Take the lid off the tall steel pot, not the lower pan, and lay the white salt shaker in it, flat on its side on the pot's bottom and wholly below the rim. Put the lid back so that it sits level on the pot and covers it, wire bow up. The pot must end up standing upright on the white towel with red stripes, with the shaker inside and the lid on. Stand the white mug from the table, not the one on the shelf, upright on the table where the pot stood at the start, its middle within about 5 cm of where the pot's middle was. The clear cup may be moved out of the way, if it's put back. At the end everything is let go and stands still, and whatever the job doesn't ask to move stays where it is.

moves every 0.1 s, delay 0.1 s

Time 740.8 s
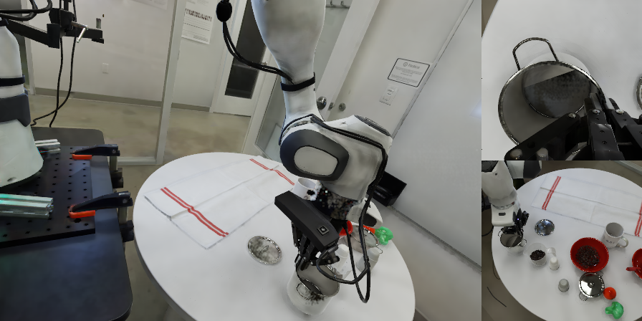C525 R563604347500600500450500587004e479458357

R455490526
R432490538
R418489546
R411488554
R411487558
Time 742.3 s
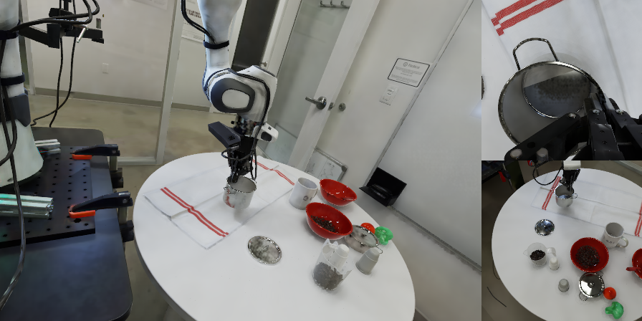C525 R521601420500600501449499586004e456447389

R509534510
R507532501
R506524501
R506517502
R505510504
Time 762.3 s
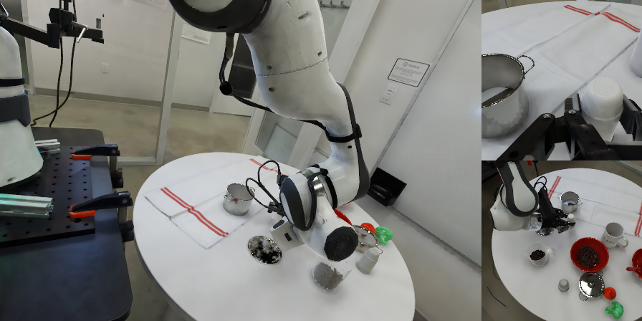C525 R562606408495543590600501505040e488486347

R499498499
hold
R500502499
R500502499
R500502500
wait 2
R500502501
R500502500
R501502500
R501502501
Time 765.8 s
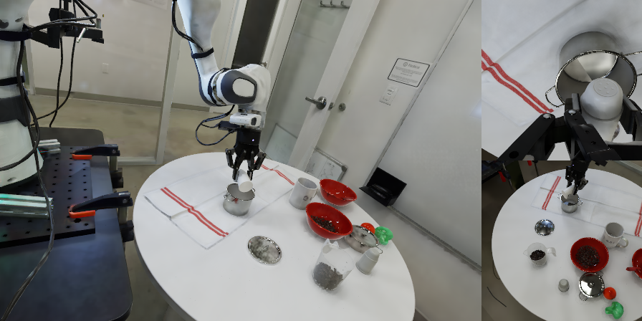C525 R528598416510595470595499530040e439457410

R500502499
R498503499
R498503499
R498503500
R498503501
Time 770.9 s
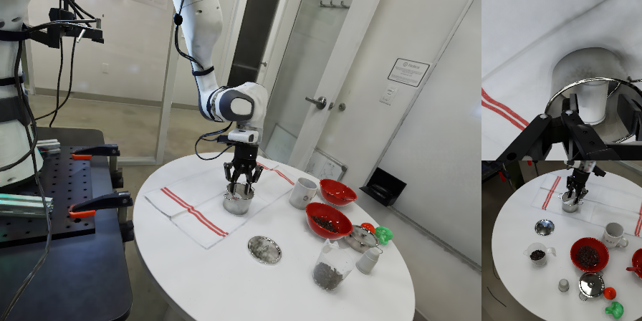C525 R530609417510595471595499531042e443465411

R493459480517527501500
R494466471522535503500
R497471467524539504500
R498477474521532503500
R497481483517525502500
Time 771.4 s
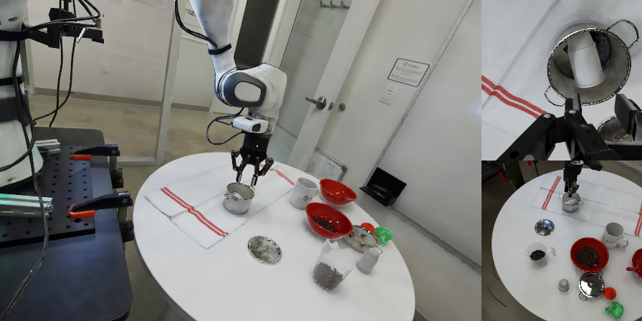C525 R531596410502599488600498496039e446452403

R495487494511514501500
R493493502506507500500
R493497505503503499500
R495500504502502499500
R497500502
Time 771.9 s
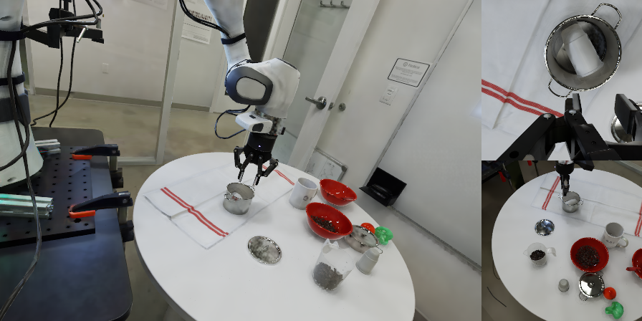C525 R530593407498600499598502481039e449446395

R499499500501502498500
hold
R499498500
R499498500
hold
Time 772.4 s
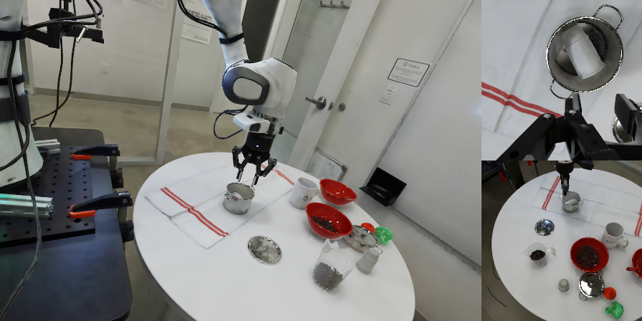C525 R530593407500600499598500480039e449445395

hold
hold
hold
hold
hold
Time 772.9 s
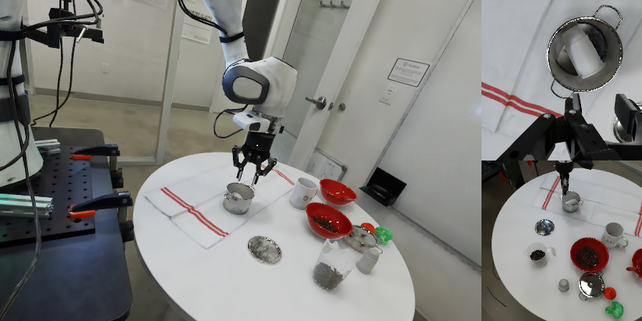C525 R529592407500600500598500479039e449445394

R504503496500502500506
R507504492500505500506
R515509479500511500500
R522514469500517500500
R531520456499523500500
R539525448499528500500
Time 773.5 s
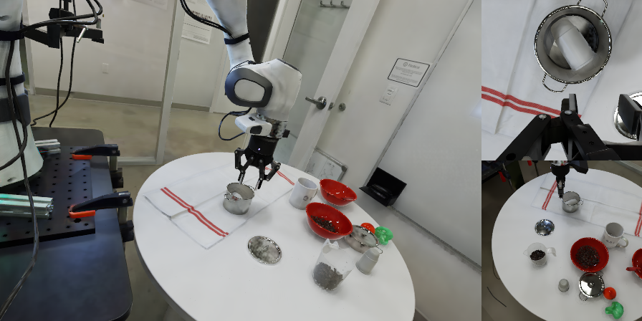C525 R532593401500600501594501467046e452446392

R545529445498530500500
R547531444498531500500
R543534451498528501500
R538537458499524502500
R528535474499516502500
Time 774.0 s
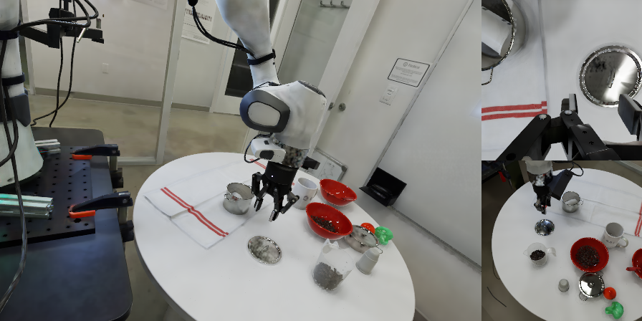C525 R545601379501600501575500434046e462453388

R521533487499510502500
R513525498499505501500
R509518505
R506512506
R506509505
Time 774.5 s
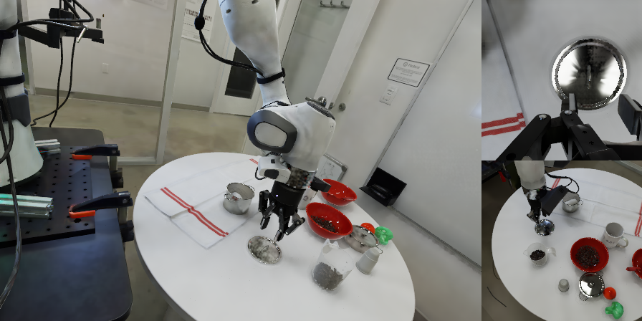C525 R549608373501600501566500425046e468461387

R506507503
R505507503
R504507502
R502506500
R502503499
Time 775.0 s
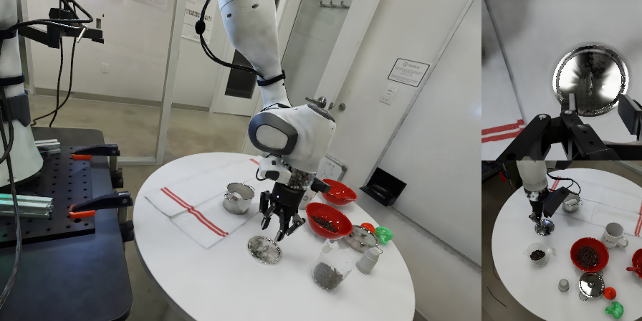C525 R550609374501600501566500425046e469463388

hold
R500498499
R499497500
R498498500
R498499501
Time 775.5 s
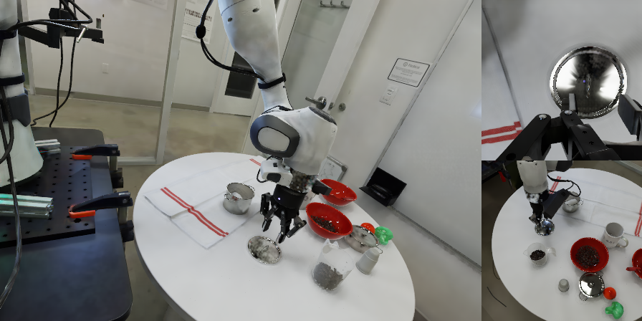C525 R551610374500600500566500425046e469465388

R498499500
R498499499
R498499499
R498499499
R498499499
R498499499
R498505500
R498511502
R499523503
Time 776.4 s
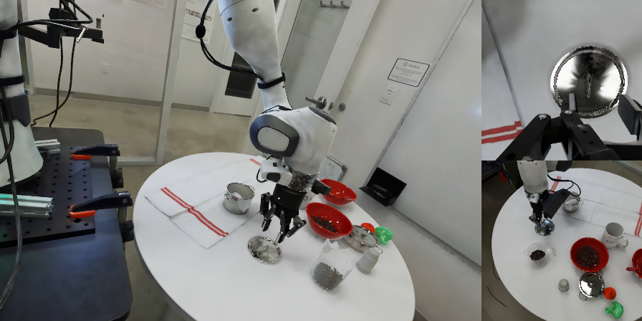C525 R551610374500600500566500425046e469465389

R500534504
R503535504
R508532503
R511525501
R513519501
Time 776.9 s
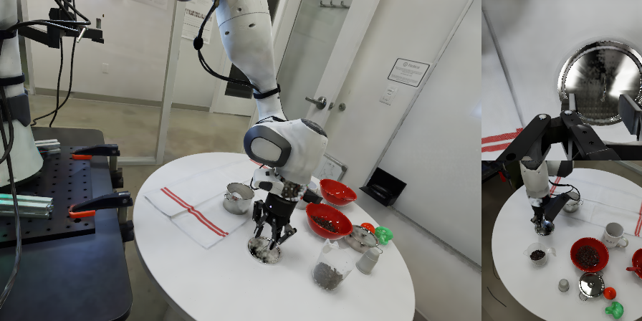C525 R548618375497600500566501425046e470470390

R513513502501499497500
R512509503501499497500
R511507503501499497500
R510506503501499497500
R510506502501499497460
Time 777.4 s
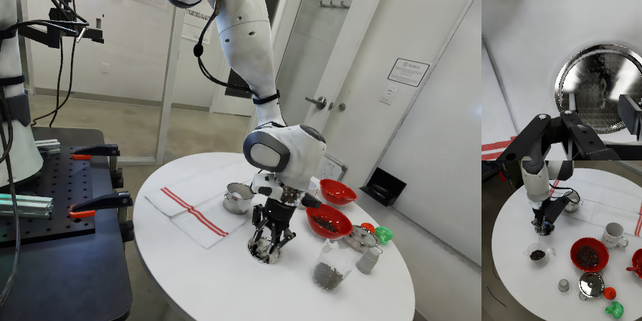C525 R548621374498600499566501425046e471473389

R509506502501499498460
R508506501501499498460
R506504500501499499469
R501505501501499500479
R498505502500499500489
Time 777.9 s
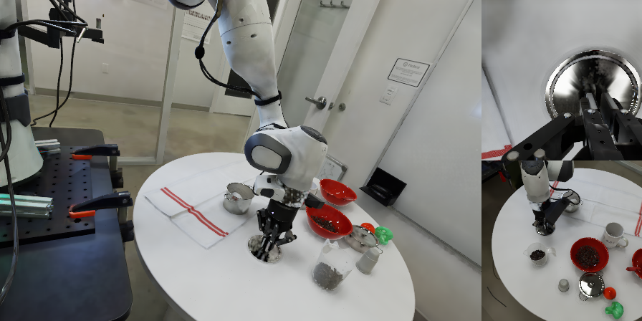C525 R551622374500600500566500425011e472473388

R497496501
R496487501
R496479501
R496470501
R496471500
R493474499
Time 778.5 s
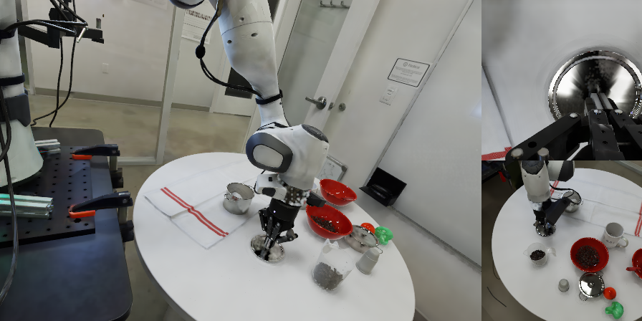C525 R553620375501600501566500425002e472473388

R490479497
R488483496499499503498
R488485496499499503498
R488486496499499503498
R489487498499499503498
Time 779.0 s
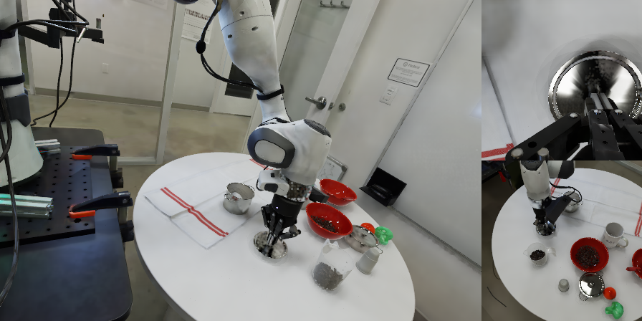C525 R553617375502600501566499425002e471470388

R491489499
R495493500
R498498499
hold
R501503499
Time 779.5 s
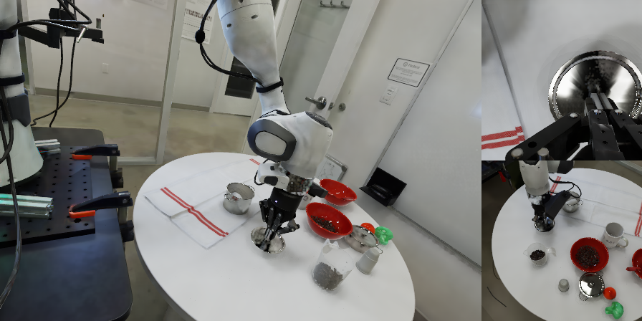C525 R550613375500600500567501426002e470467389

R502503500
R503503500
R503503500
R503503500
R503503500
R503503500
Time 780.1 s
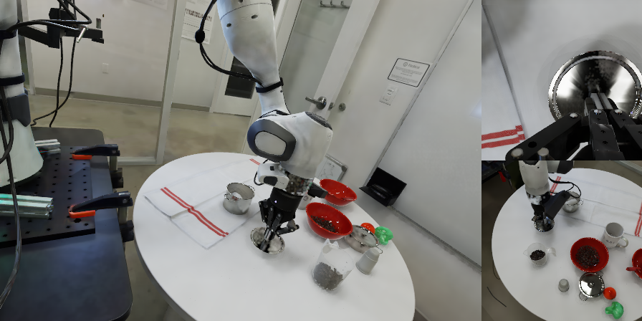C525 R550614375499600500567501425002e469466389

R503503500
R503496500
R503490501
R501475503
R498460507
R487457524
R475458539
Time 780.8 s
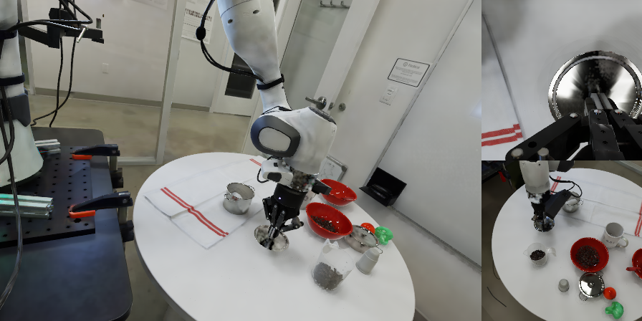C525 R552609375500600499567499425002e468465390

R460466556
R451472566
R446475570
R447476570
R453478560
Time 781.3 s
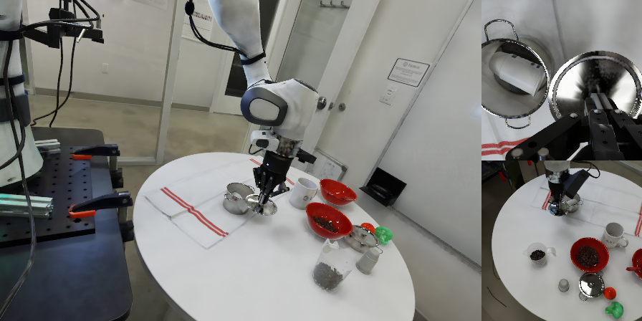C525 R541600399500600500567500426002e456456397

R459481551
R471489531
R481496516
R490498502
R495497496
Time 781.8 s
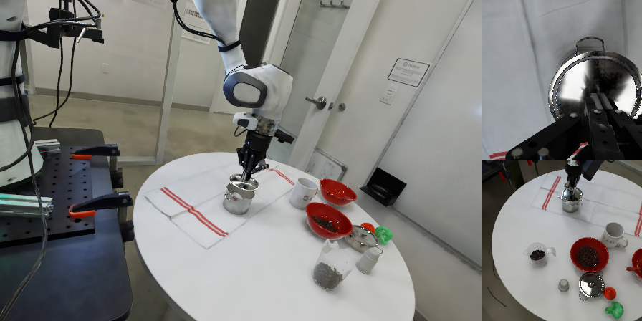C525 R530597417499600499567500426002e446453403

R497497496
R498496497
R498496498
R498496498
R498496499
R498495500
R498496501
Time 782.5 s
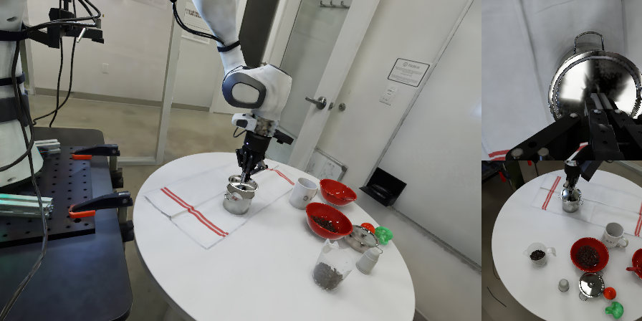C525 R529597416499600499566500425002e446453403

R498497502
R499499502
R499500502
hold
hold
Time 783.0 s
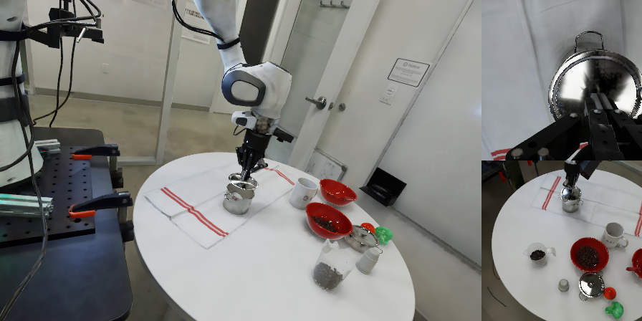C525 R529596416500600500566500425002e446451402

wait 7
R502507500
R503512500
R503518500
R504523500
R504523500
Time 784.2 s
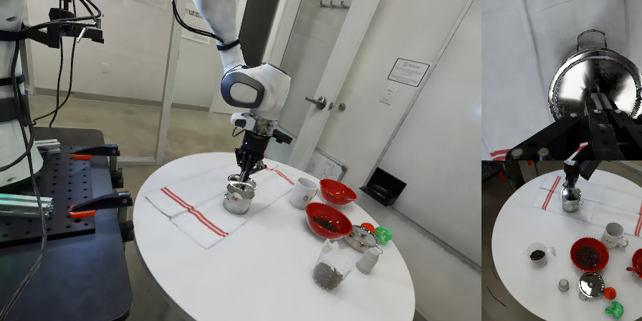C525 R528598416499600500567501425002e447452402

R505522502
R506517503
R506512504
R507508504
R506507504
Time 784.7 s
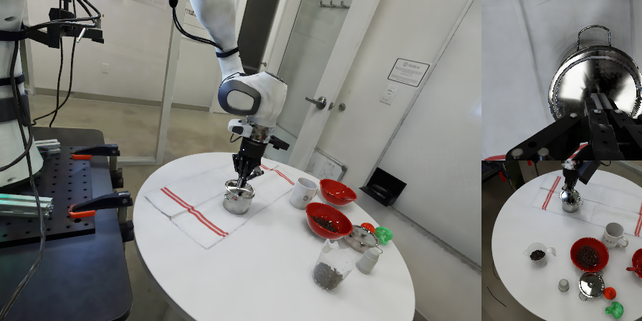C525 R527602415499600500567500425002e448455403

R506506504
R506507503
R505505502500500500524
R503502501500500500524
R502500501500500500521
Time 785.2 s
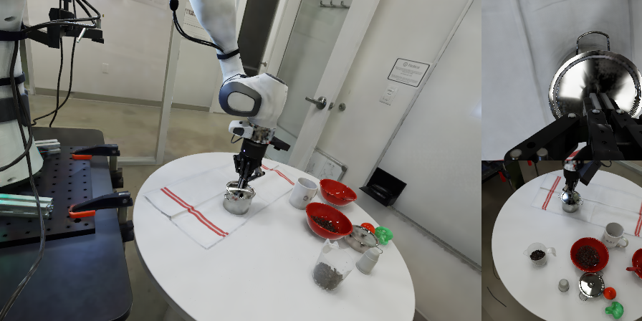C525 R529603416500600500567500425004e449456403

R500499501500500500511
hold
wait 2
R500491500
R501483501
R514468507504495500516
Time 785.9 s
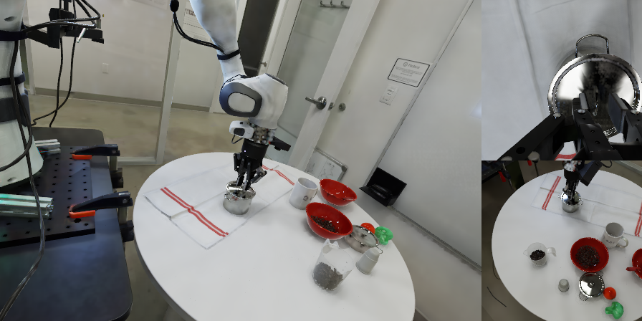C525 R530603416500600500567500425026e449456403

R525455514506490500516
R543456523511483499513
R557462529514478499500
R566476532515474497500
R571488534515473496500
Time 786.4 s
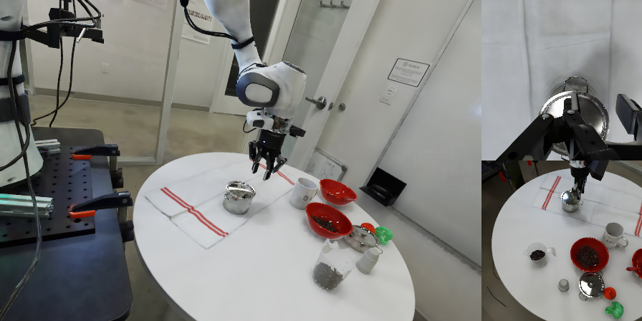C525 R544592424505599511578503438042e453454399

R574498537515472495500
R575505540515472493500
R572511540514474492500
R568513539513476492500
R551518532510482494500
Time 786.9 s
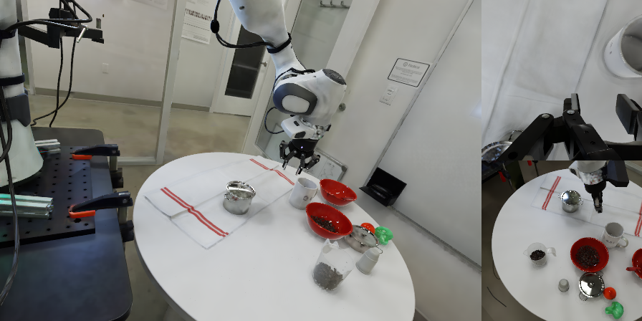C525 R571587435508594532595503469042e469465389

R536521525507487496500
R519519518503492499500
R508514514501495500500
R502508511500497501500
R499503508
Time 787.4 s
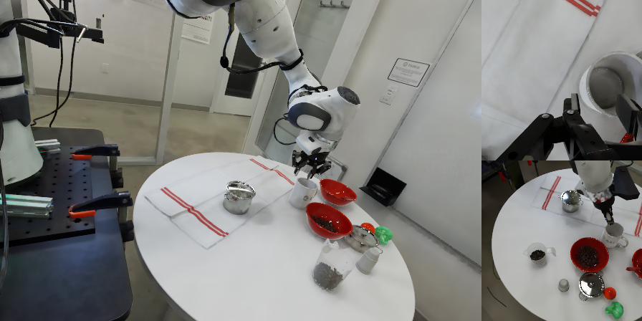C525 R583592441509591540598499481042e476480385

R497502505
R496502504
R496502501
R498503499
R499502498
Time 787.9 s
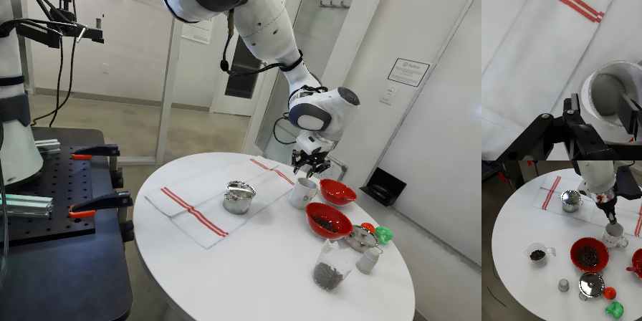C525 R583593443507591541598500483042e476482385

R500501497
R500500498
hold
hold
hold
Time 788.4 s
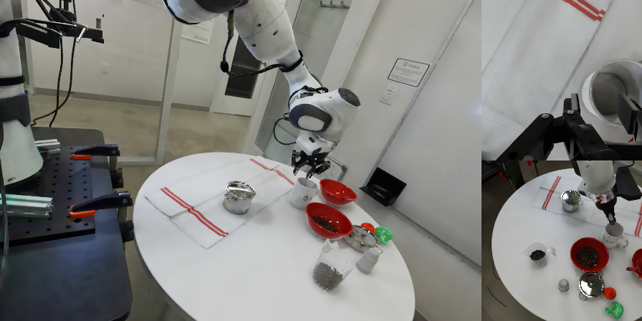C525 R583593443506591541598501483042e476483385

hold
R499505504
R499509509
R499524513
R500538514
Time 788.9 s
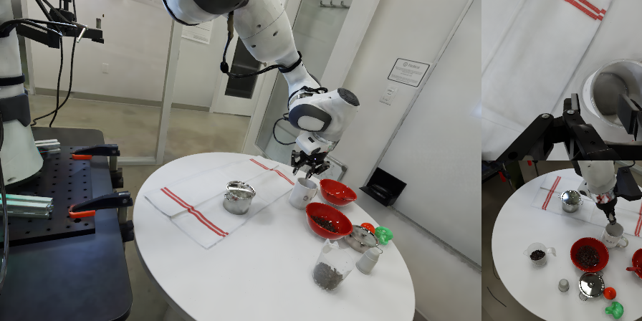C525 R583594443506591540598501482042e476485385

R501540511
R503537508
R505523505
R507510504
R509501502502501498500
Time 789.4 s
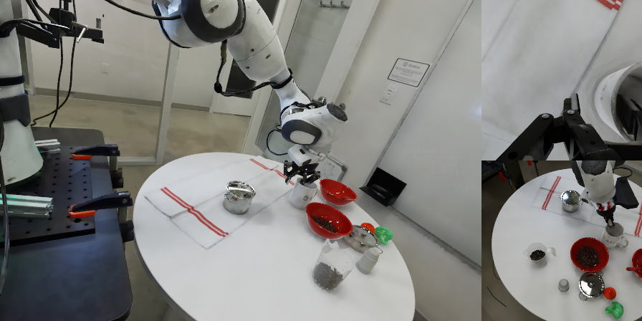C525 R581607446505592539599502483042e477495386

R508497501502501498500
R507498501502501498460
R504500500502501499460
R502501501501501499462
R501502501501500499472
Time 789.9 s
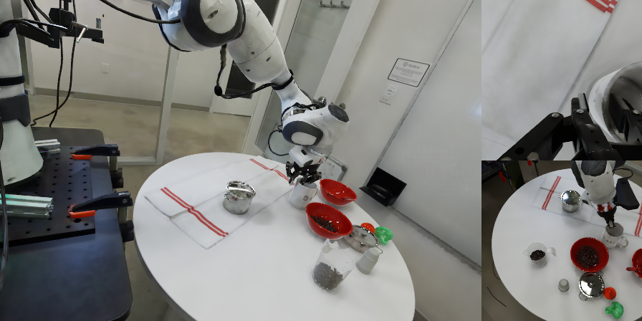C525 R583606446506592540598501482023e477497385

R500502502501500499483
R499502501500499500492
R498494501500499500492
R498486501500499500492
R498478501
R498469501
R498470500
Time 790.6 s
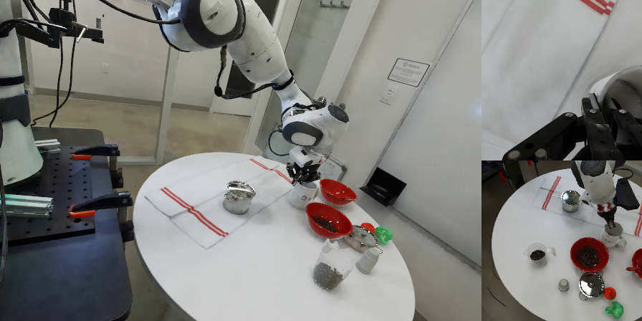C525 R583605447507591540598501482008e477497385

R497473499
R495479498
R493484497
R493486497
R493486497
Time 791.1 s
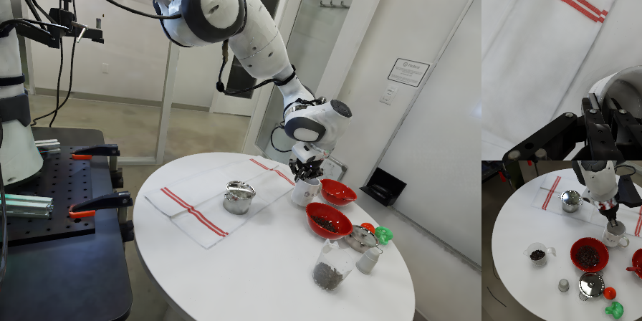C525 R584602447508591541598500482008e477494385

R494486497
R495490496
R495496495
R495502494
R496505495
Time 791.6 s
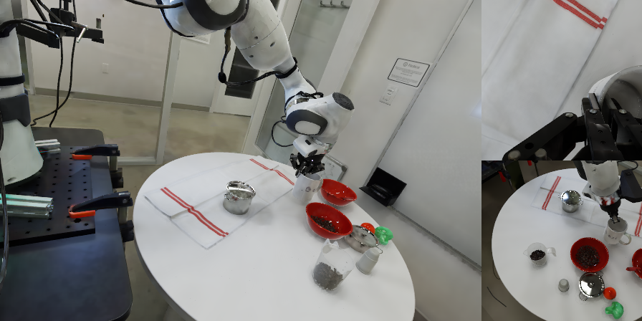C525 R583597448507591541598500482008e477489386

R498505497
R501503500
R502500501
R503499502
R503499502
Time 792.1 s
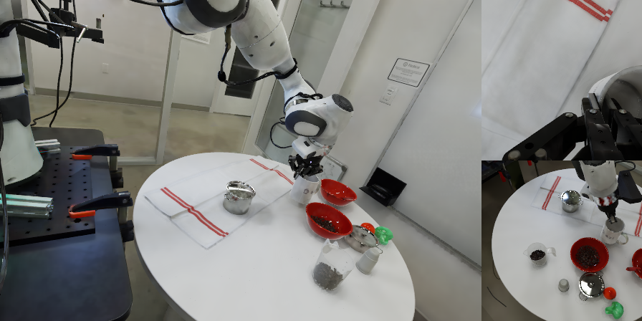C525 R582598446506591540598501483008e477488386

R503499502
R503499503
R503500502
R502501502
R502502501
R502503501
R501503501
R495502495
R489500490500499500492
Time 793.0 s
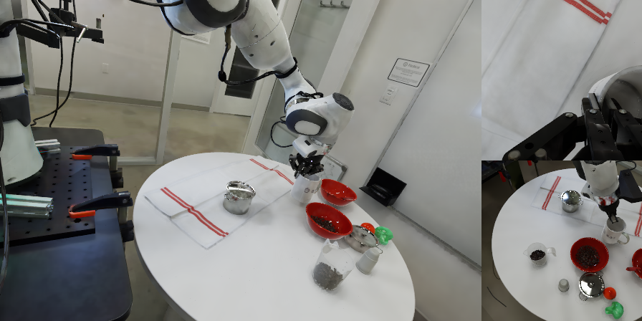C525 R582598447506591540599501483008e476488386

R472496475500496500492
R456491461500493499492
R441484444501490499492
R428478434501487500492
R423476424501483501492
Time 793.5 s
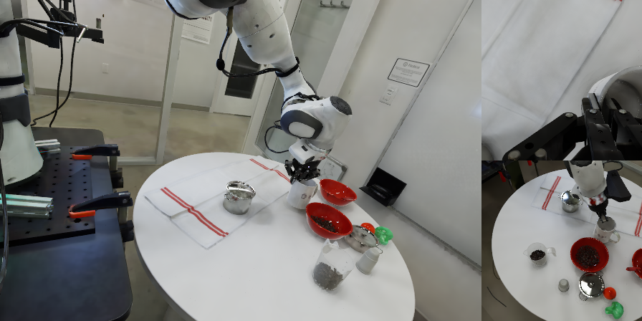C525 R576600436504592539600500490008e476479384

R422476419501481501492
R429479416501478501492
R435482415501477500492
R443484415501475501492
R449486416502474501492
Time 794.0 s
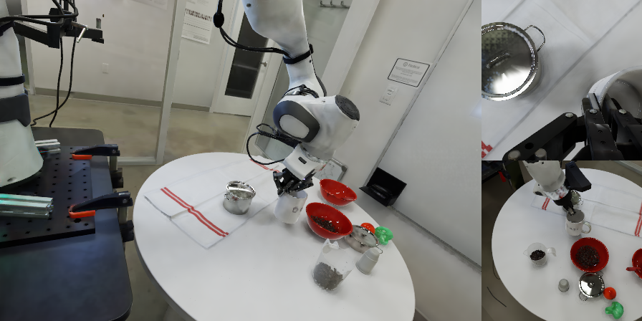C525 R558597405494592538599500514008e474458373

R459487414502474501492
R469488413502475501492
R483490413502476501492
R494491414502477501492
R511494418502479500492
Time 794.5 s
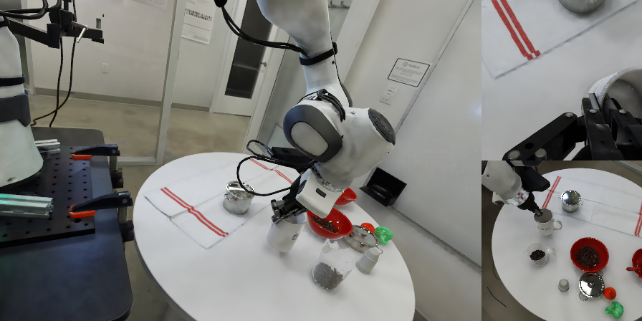C525 R550595370482592536591501542008e476453358

R525497421501481500492
R534505427501483500492
R537512432501484501492
R529525453501487501492
R520536471500490501492
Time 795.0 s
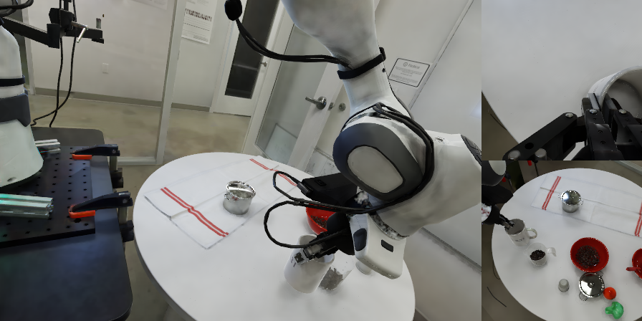C525 R558593339476591533581500558008e481461346

R511537489500493501492
R505533500500494501492
R502524505500495501492
R502515505501496500492
R501507504501497500492
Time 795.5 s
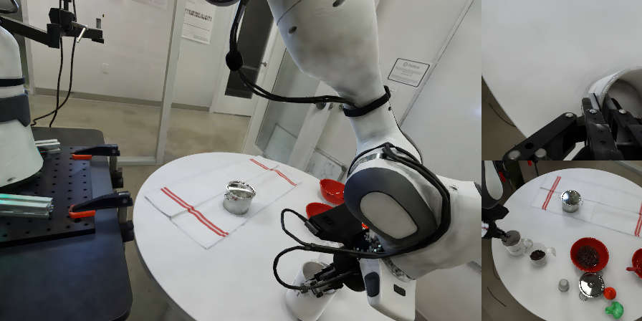C525 R562605333474591531578501562008e485474342

R501504503
R499504503
R498504503
R497504502
R497504502
